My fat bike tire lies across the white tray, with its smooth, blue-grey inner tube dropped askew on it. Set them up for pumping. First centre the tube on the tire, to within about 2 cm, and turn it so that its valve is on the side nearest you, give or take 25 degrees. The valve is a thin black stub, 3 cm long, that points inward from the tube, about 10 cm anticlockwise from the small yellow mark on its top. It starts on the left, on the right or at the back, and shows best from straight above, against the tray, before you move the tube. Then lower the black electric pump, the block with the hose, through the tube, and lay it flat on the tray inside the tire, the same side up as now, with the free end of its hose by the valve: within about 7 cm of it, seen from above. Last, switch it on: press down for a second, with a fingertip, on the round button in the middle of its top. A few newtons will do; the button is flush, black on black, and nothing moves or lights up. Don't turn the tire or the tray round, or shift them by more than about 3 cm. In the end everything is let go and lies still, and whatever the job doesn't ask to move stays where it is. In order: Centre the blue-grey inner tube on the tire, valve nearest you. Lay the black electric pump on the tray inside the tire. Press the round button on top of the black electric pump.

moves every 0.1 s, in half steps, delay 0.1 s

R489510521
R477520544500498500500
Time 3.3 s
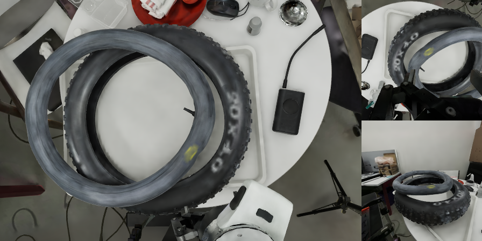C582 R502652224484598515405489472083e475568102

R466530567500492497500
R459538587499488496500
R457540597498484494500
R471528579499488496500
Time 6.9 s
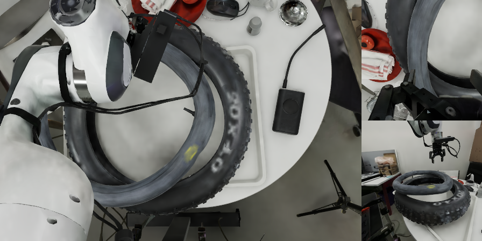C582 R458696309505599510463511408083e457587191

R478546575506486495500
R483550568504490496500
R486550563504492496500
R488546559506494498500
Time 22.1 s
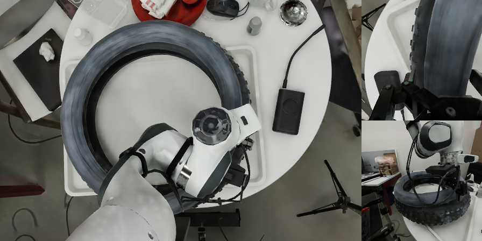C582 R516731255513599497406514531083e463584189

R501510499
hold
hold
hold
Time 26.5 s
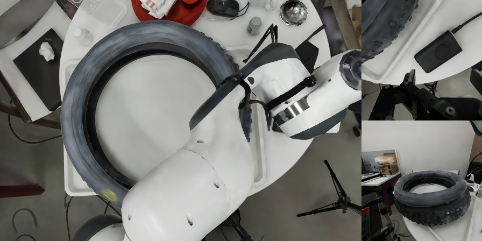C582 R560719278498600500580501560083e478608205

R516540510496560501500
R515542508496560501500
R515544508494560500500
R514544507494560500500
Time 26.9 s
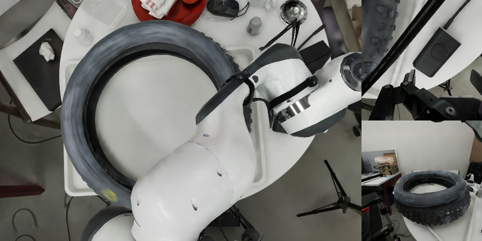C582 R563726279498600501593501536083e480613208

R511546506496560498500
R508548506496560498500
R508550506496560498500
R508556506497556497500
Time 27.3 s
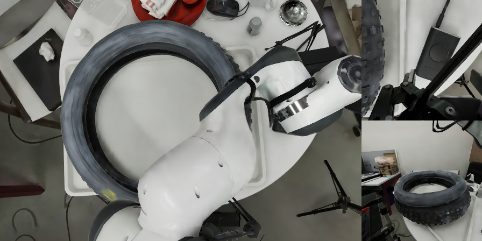C582 R564733280498600501600502508083e481619209

R508558506496550496500
R507556505496542496500
R505542506497530497500
R504534507497520497500
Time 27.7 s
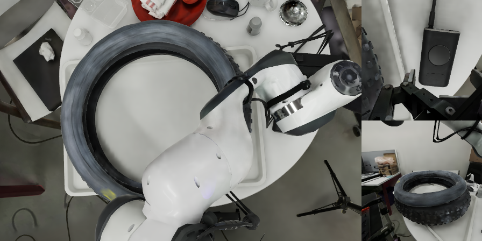C582 R564741279499600499599501488083e481625211

R502528509499514499500
R502524509500510500500
R502522509501508499500
R502522509501508499500
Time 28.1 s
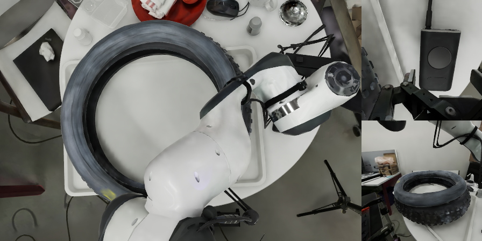C582 R565745279500600499599500484083e481628212

R499522508500508500500
R498522510500508500500
R498518510500506500500
R499512508
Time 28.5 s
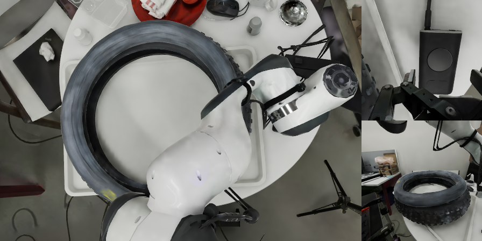C582 R565748279500600499599500483083e482629212

R499508508
R499504508
R499502508
R499502508
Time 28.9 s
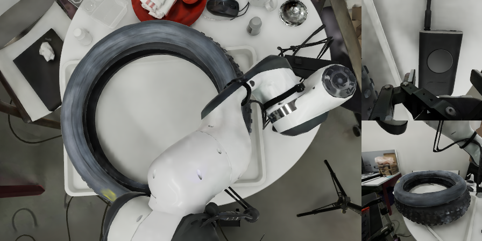C582 R565748279500600499599500483083e482630212

R498502507
R498502504
hold
hold
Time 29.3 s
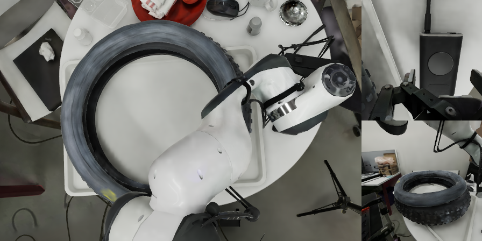C582 R565749280500600500598500481083e483631212

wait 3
R502518496
R503536495
R503550495
R506558498
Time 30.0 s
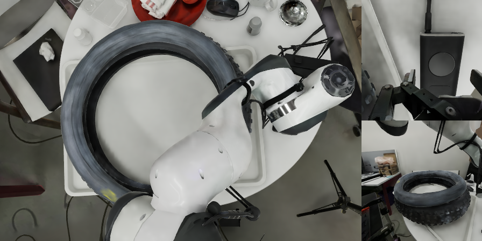C582 R564752280499600499598501481083e483633212

R506554500
R504550504
R502544506
R502542509
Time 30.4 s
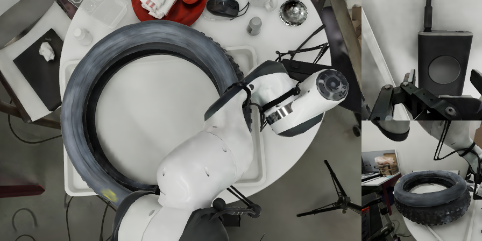C582 R565760279500600498598500481083e485637212

R504532507
R504524507
R504516507
R502508509
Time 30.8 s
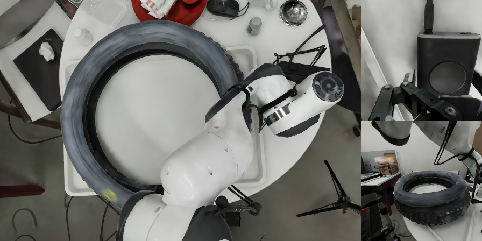C582 R565764279500600498598500481083e486641212

R501504507
R501504507
R500502506
R501502504
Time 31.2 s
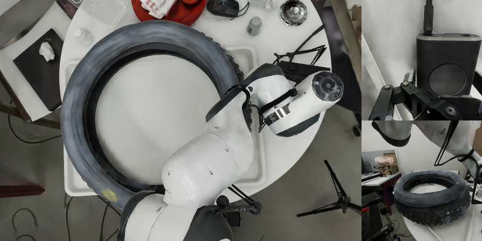C582 R565764279500600498598500481083e487641212

hold
hold
R500502500500500500460
R500500500500500500460
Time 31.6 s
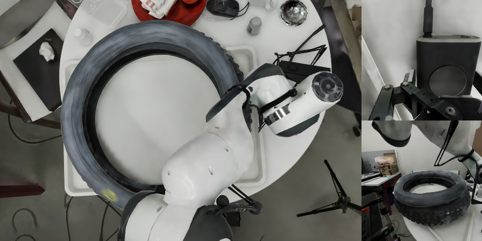C582 R565765280500600499598500481080e487642212

R500500500500500500460
R500500500500500500460
R500500500500500500460
hold
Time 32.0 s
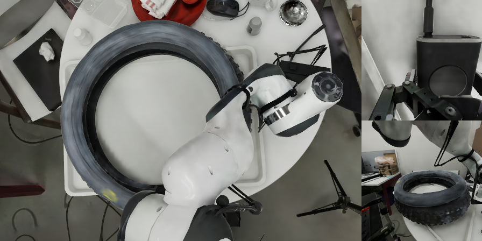C582 R565765280500600499598500481080e487641212

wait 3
R500480500
R500462500
R500430500
R499400499
R497384497
R489380491
R483406481496498504490
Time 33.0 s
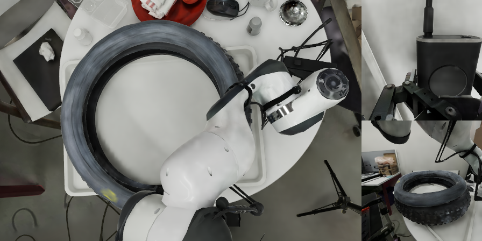C582 R568755283502600502598498480080e486638212

R479434473493498504490
R479456470491498505490
R481468469491498505490
R483470472493498504490
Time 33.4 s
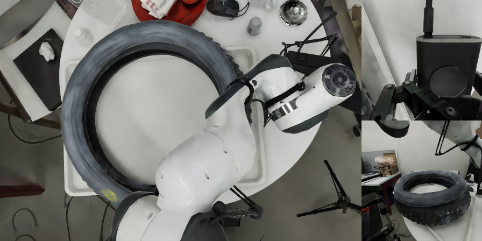C582 R567751283501600502598499480080e485633212

R484470476493498504490
R486470481494498502490
R488476484
R492486488
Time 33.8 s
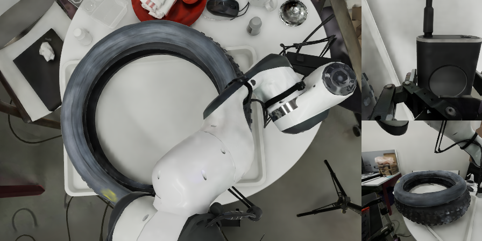C582 R565748281500600500598499480080e484631212

R498496491
R502504496
R504506499
R505506503
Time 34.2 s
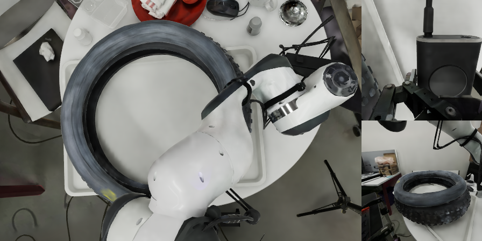C582 R564747279500600499598500480080e482628211

R505504506
R504504507
R504504507
R504504507
R504504507
R504504507
R504478507
R505454506
R505410503
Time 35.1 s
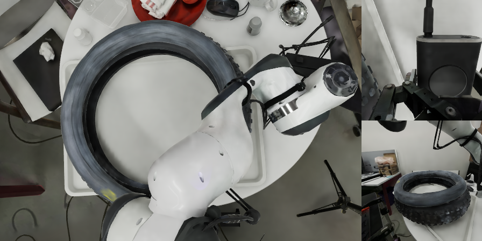C582 R565746280500600499598499481080e482627211

R500372500500498500490
R489354496500484503490
R478350493500470506490
R465374485498458507490
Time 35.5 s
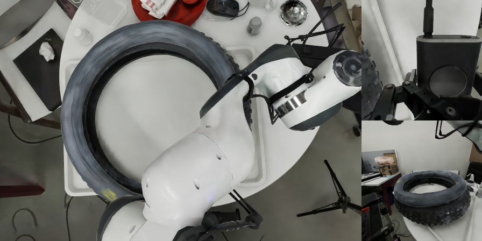C582 R568728283503600499599497489080e481620210

R459400480498452507490
R453426480498448507490
R449444481498446507490
R444454482497446505490
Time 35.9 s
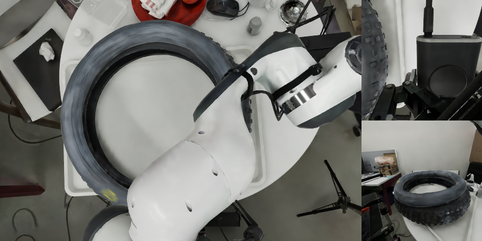C582 R564715283503600500599498514080e479611207

R440456486498446504490
R434460489500446506490
R431462492500444506490
R430468493501444507490
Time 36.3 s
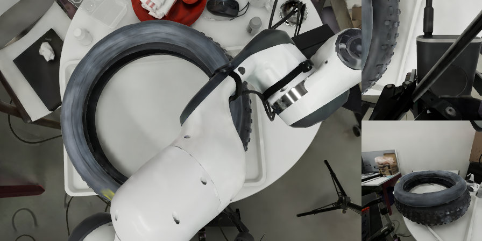C582 R558710283502600499591498541080e476605204

R429472496501444504490
R429478496501444504490
R431484497503444503490
R432488499504444502490
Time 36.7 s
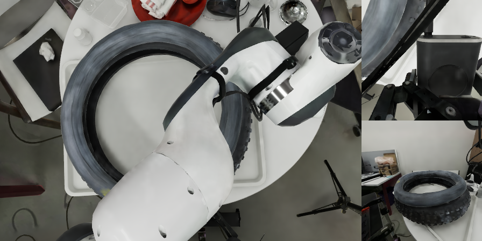C582 R549707284501600498576501565080e472601202

R432490499504444502490
R434492497504444502490
R432492499504444502490
R435492499504444502490
